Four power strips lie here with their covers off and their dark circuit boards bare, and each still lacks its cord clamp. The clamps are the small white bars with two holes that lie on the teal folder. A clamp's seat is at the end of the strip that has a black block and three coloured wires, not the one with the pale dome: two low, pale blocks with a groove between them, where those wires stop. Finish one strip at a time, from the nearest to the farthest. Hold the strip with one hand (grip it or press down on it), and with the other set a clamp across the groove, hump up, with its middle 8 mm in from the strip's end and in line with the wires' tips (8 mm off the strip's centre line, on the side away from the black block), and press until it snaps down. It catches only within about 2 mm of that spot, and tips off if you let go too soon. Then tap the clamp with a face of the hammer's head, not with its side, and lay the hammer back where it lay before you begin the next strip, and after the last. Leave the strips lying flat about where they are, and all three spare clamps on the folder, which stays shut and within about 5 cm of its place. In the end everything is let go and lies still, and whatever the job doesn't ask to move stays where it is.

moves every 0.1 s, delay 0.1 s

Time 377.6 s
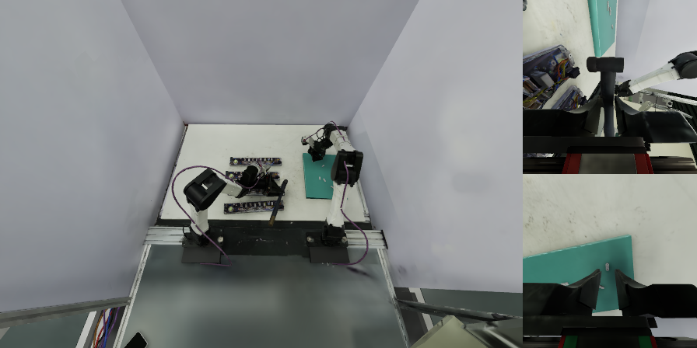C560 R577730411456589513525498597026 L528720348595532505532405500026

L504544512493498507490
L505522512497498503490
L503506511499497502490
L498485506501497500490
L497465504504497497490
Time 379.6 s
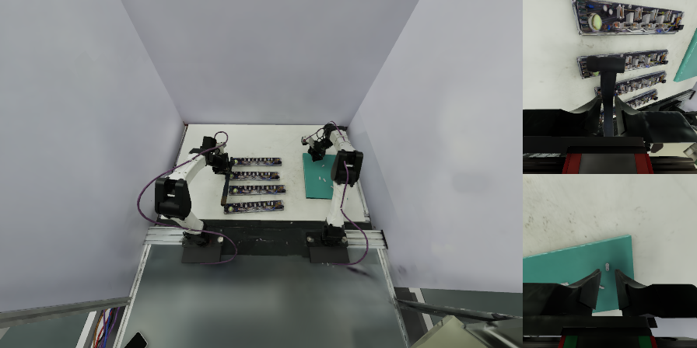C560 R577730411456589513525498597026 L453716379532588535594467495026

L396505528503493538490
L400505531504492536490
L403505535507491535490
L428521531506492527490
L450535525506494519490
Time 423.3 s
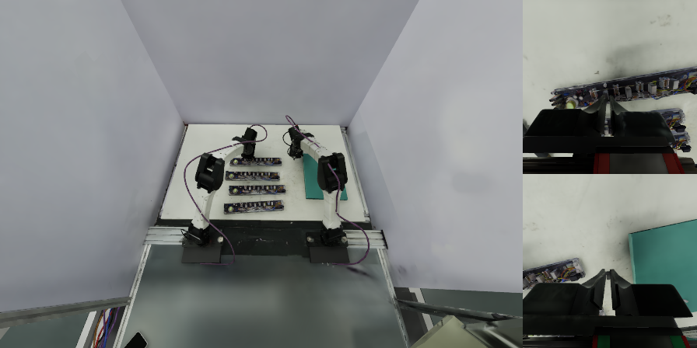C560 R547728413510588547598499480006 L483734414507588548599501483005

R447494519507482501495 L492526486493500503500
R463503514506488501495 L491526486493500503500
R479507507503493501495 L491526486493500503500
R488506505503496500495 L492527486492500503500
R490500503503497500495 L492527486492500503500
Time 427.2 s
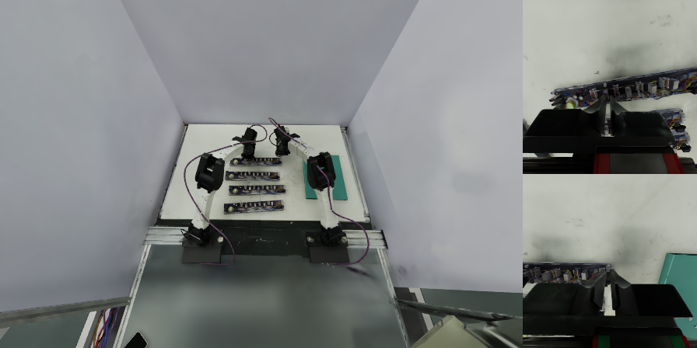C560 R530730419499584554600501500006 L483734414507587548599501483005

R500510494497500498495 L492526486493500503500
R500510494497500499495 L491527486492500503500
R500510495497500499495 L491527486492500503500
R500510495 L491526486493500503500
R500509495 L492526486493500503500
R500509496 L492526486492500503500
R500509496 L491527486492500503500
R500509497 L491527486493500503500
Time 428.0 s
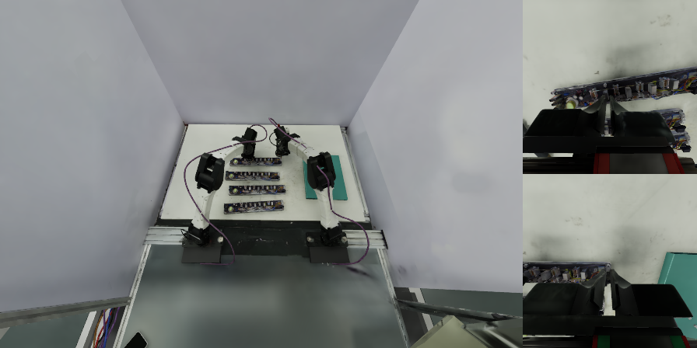C560 R530730419499585553600500500006 L483734414507587548599501483005

R500508497 L492526486493500503500
R500508497 L491527486492500503500
R501508498 L492527486492500503500
R501507498 L492527486492500503500
R501505499 L492526486493500503500
R500503500 L492527486493500503500
R500500501 L491527486492500503500
L491526486492500503500
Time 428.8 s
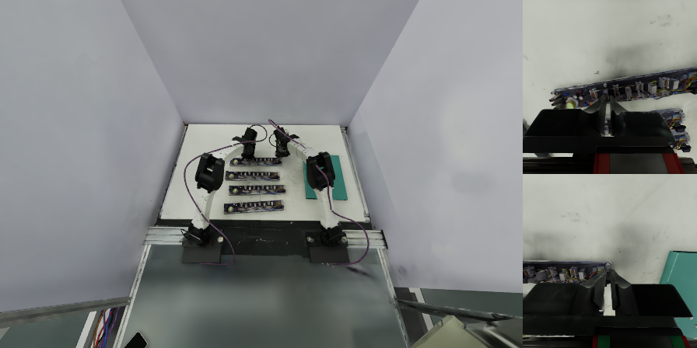C560 R530733418500586551600500500006 L483734414507587548599501483005

R500498501 L492526486493500503500
R500498501 L492526486493500503500
R500498501 L492527486492500503500
R500498501 L491527486492500503500
R500498501 L492526486492500503500
R500498501 L492526486493500503500
R500498501 L492526486492500503500
R500498501 L491527486492500503500
L492526486492500503500
L492526486493500503500
R500498501 L492527486492500503500
R499500501 L491526486492500503500
R498501500500499500495 L492526486492500503500
R498502500 L492527486492500503500
R498503500 L492526486493500503500
R499505499499499499495 L492526486493500503500
R499506498 L491527486492500503500
R500508497498499499495 L491527486492500503500
R500511496497499498495 L491526486492500503500
R501513494497499498495 L492527486493500503500
R501515493496499498495 L492526486493500503500
R501512494496499498495 L492526486492500503500
R501511494497499498495 L492527486492500503500
R501511494497499498495 L492526486492500503500
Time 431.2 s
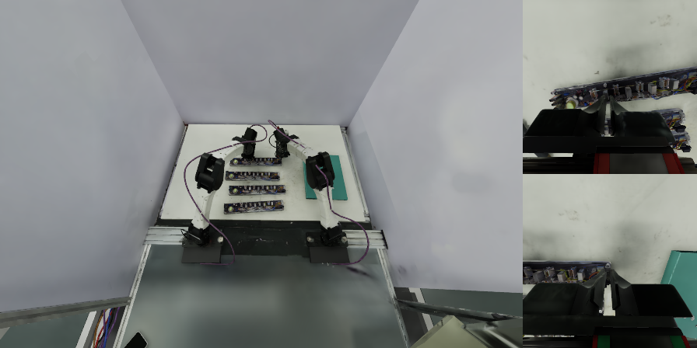C560 R530734417500586550600499500006 L483734414507587548599501483005

R501511494497499498495 L491526486492500503500
R501511494497499498495 L492526486493500503500
R501511494497499498495 L492526486493500503500
R501511494497499498495 L492527486492500503500
R501510495497499498495 L491527486492500503500
R501509495497500499495 L492526486492500503500
R501509495497500499495 L492526486492500503500
R497510496498499500495 L492526486493500503500
R492512497498499501495 L492527486492500503500
R495524490494499499495 L492527486492500503500
R501536483490499498495 L492527486492500503500
R506547474485499496495 L491526486492500503500
R511556465481499494495 L492527485492500502500
R516565457477499492495 L492526485492500502500
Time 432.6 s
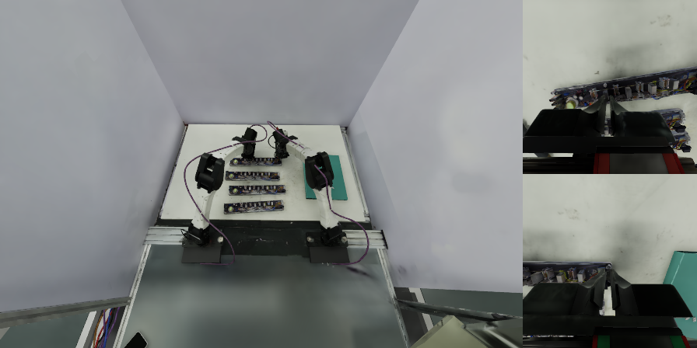C560 R529735417501586550600499501006 L483734414507587548599501483005

R520574450474499490495 L492526486493500502500
R521577448473499490495 L492526486493500503500
R523581444471499489495 L492526486493500503500
R522581444471499489495 L492526485492500503500
R522578444472499490495 L492526485492500502500
R522575445472499490495 L492526485492500502500
R522575445472499490495 L492526485492500502500
R522575445472499490495 L492526485492500503500
R522575445472499490495 L491526486493500503500
R522575445472499490495 L491526486492500503500
R522575445472499490495 L492526485492500502500
R517556460479500492495 L492526485492500502500
R512538474486500495495 L492526485492500502500
R507519487492500497495 L491526486492500503500
R502503498498500499495 L491526486493500503500
R501498500499500500514 L491526486493500503500
R500492504501500501513 L492526485492500502500
R500487502501500501511 L492526485492500502500
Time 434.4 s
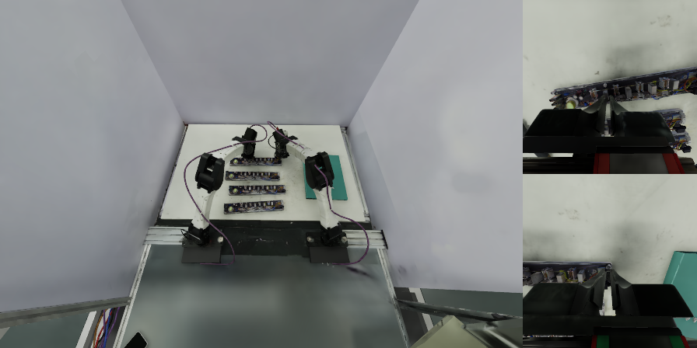C560 R529735417501586551600499501012 L483734414507587548599501483005

R500480503 L492526485492500502500
R499466505503500502500 L495509493497499501500
R499457505503500502500 L498493500501499499500
R502444505504499502500 L498482500
R506434504505498502500 L498472499
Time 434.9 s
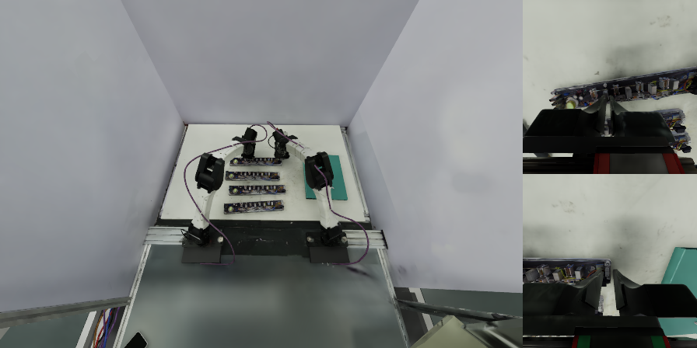C560 R530735416502588547600497501018 L483734414507587548599501483005

R529436497507497503500 L490460497
R551437492509496504500 L482450497502499500500
R571439483509497504540 L458456492504497502540
R582442487511499505540 L436459488506495503540
R573449491512499504540 L418466481507494504540
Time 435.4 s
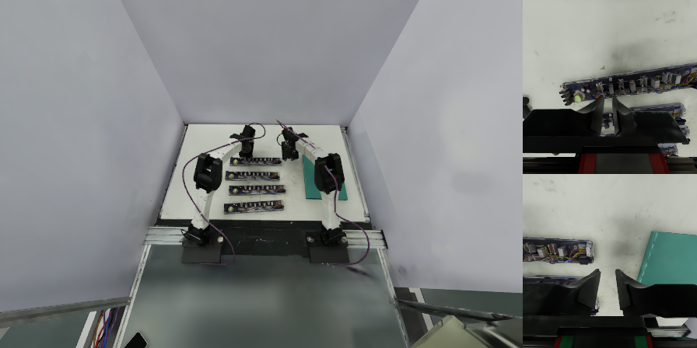C560 R544726407501591542600497504042 L477729412504589545599504484029

R562459490511498503529 L410476478507493505517
R547465493510498503524 L412483479507494506513
R538468496510498502512 L415488479506494507500
R527468502511499502500 L418488480507495507500
R522469505511500502500 L419488481507495507500
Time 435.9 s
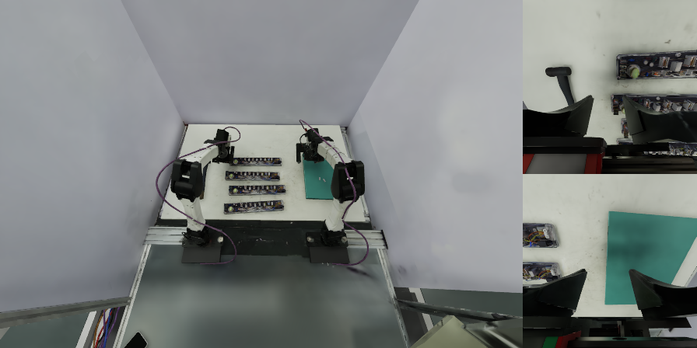C560 R567721398501591542600498501084 L443727401493590544599511495060

R513470509511500502500 L426489484508495506500
R508470511511500502500 L433490488509495506500
R505471512511500502500 L455501494508497504500
R504471511511500501500 L472510497507498502500
R505471511511500501500 L488512499506500501500
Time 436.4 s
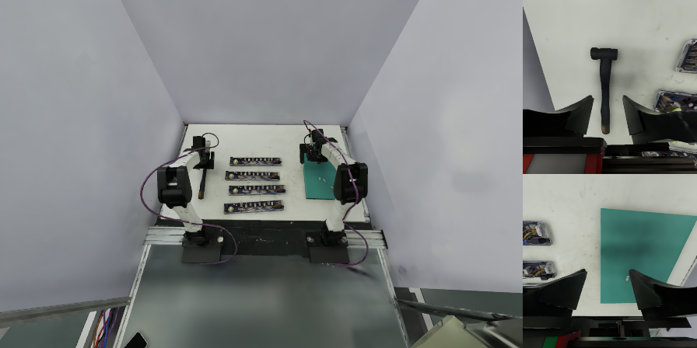C560 R570721397501590543600499501084 L416729393482588544598517505060

R505471511510500501500 L495511498504500500500
R504473511510500501500 L498505500503500500500
R503480509507501501500 L498500502503500500500
R501489507504500501500 L498499502503500500500
R499497504 L498499501
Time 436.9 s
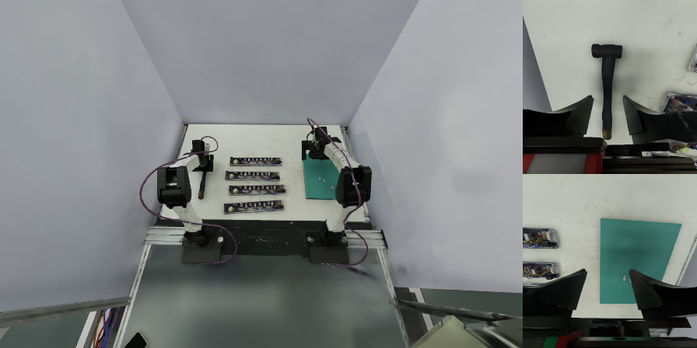C560 R571714399500587550600499501084 L415733392482587545598518505060

R499499503 L498499500
R500499503 L498500500
R500499503 L498499499
L498499499
L499497500
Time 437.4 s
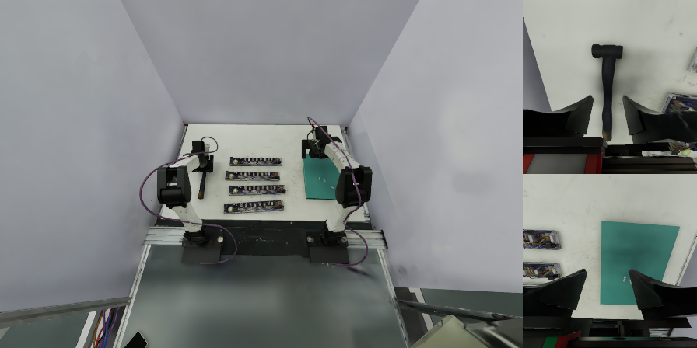C560 R571713400499586552600500501084 L415734392482587546598518505060

R500504499 L500496501
R500504499 L500495502
R500504499 L500495501
R500504499 L500495501
R500504499 L500496501
R500504499 L500496501
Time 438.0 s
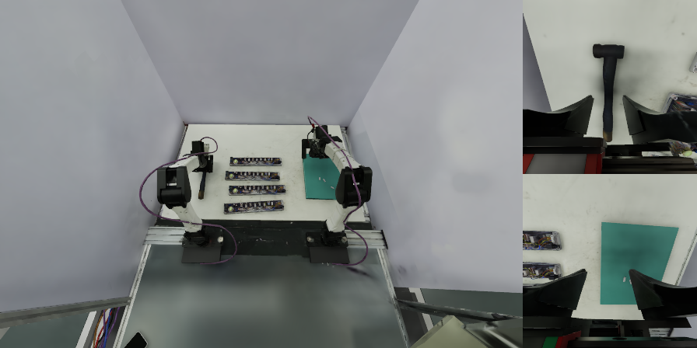C560 R571712401499586552600500501084 L414734392482587546598518506060

R500504499 L500498500
R500503499
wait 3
L499504503498502500500
L498509507495504500500
L497515509495505500500
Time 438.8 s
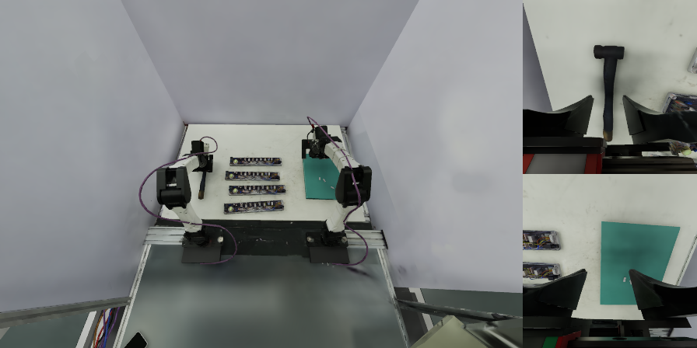C560 R571713401499586551600500501084 L414733393482586547598518505060

L497522510494505499500
L499525506493504499500
L500524505494503499500
L501519508496502499500
L501516508497502499500
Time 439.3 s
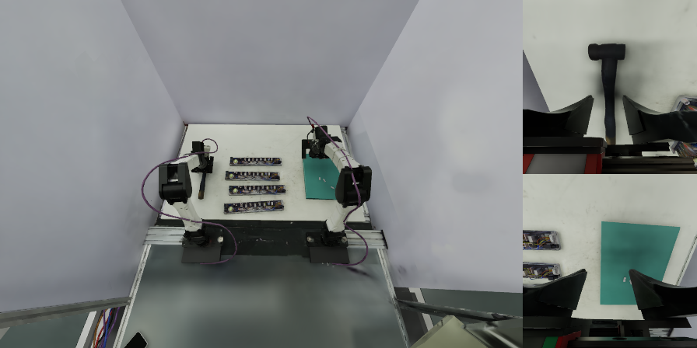C560 R571713401499586551600500501084 L413739393483589541598519500060

L501516509497501499486
L501517508497501499486
L501519506496501499479
L501520504495500499489
L500520501495500499485
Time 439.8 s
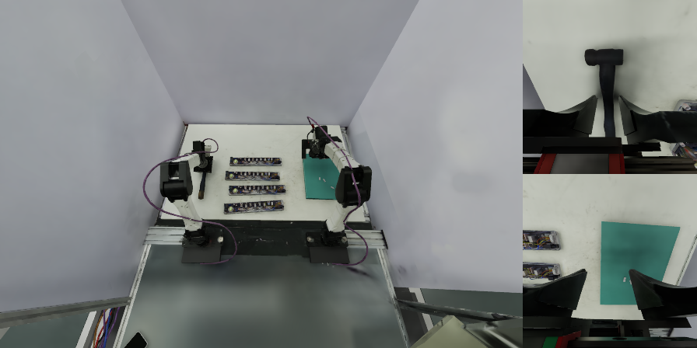C560 R571713401499586551600500501084 L413741395485590541598517499040

L500520499495500499492
L500520497494500500466
L500519496494500500471
L500519496494500500476
L500519496494500500476
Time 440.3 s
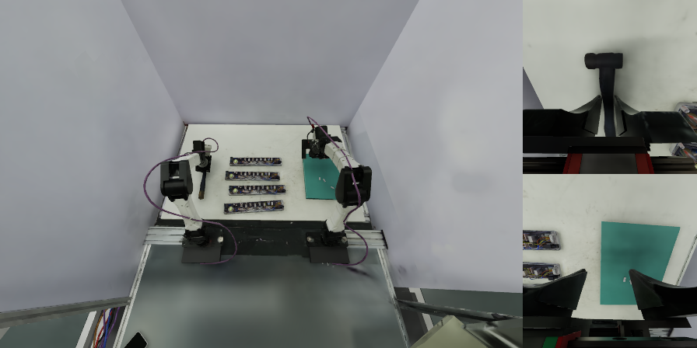C560 R571713401499586551600500501084 L413741396485590542598517499025

L500519496494500500476
L500509495497500500490
L501499494499500500490
L502487485495500499490
L503475476491500499490
L507451475490499496490
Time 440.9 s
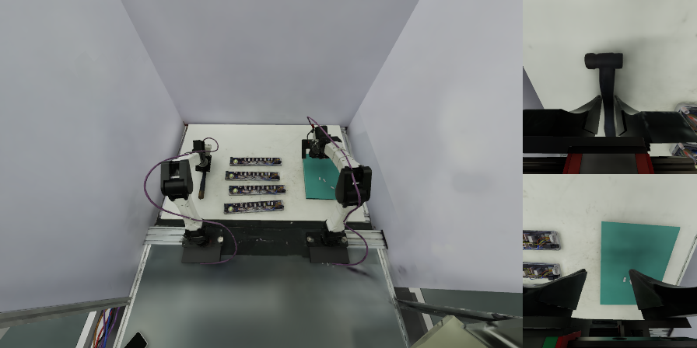C560 R571713401499586551600500501084 L413741396485590540598517498025

L510427481492498495490
L532413500500497486490
L553410513506495479490
L578430515507495470490
L596452512504497465490
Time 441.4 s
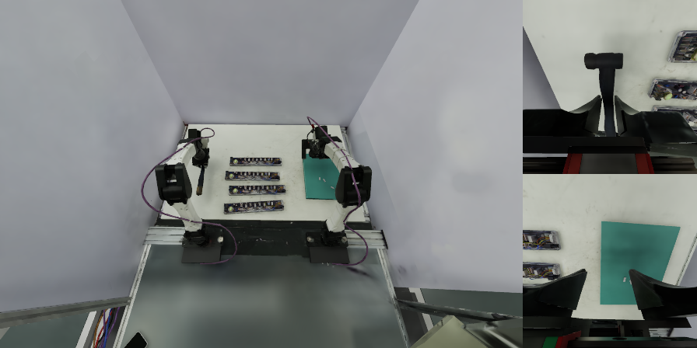C560 R571713401499586551600500501084 L419720394493594534600507500025

L607469507501499462490
L608474507500499460490
L606473512500498460490
L605472516501498459490
L606471521503498458490
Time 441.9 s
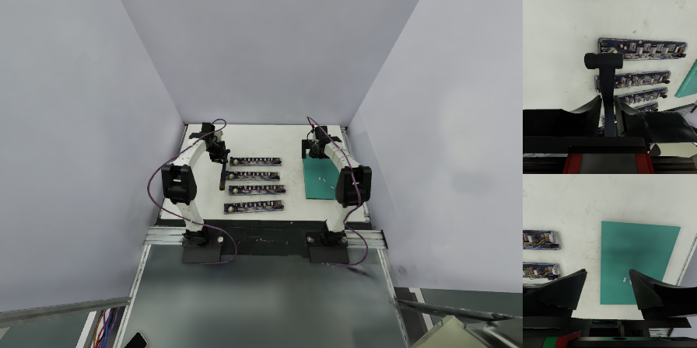C560 R571713400499586551600500501084 L453712394529590533595469502025

L608467523504498457490
L609464522505499456490
L609464519504500456490
L608466514502501455490
L606466511502502455490
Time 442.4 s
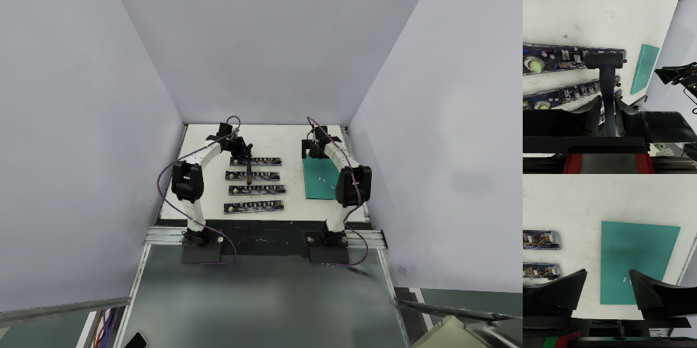C560 R571713400499586551600500501084 L488707400561571535575434506025

L603466509502503456490
L600464507503504457490
L589472504504505462490
L577481501505506466490
L553497497505506476490
